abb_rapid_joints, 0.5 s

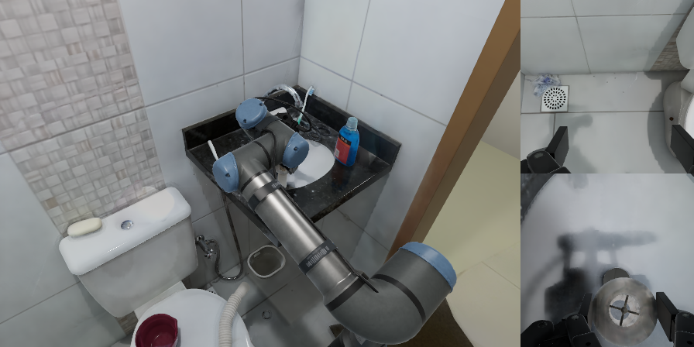R joints -85 -86 -77 -103 61 80, 479 -525 3, 11 -48 -87, -98 -22 0, 57. L joints -45 -53 -111 -84 71 39, 371 363 -70, 47 1 -88, 2 -100 0, 87. Camera -118 1 701, 60 -43 -68, -58 -81 1
T_ROB_R: MoveAbsJ [-85.1,-85.7,-76.6,-103.2,61.0,80.3], vmax, fine, tool0;
T_ROB_R: g_MoveTo 56.8;
T_ROB_L: MoveAbsJ [-45.3,-52.8,-111.4,-84.1,71.0,39.3], vmax, fine, tool0;
T_ROB_L: g_MoveTo 87.5;

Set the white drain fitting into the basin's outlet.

T_ROB_R: MoveAbsJ [-88.4,-86.5,-79.2,-98.0,61.3,76.5], vmax, fine, tool0;
T_ROB_R: g_MoveTo 16.3;
